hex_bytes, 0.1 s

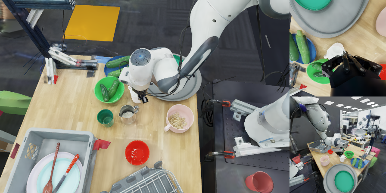R -25 836 417, -3 100 5, 42 6 -90, 4. Camera 909, 0 89 45, 100 0 0

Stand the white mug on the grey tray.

8717FC74D800800800FFF
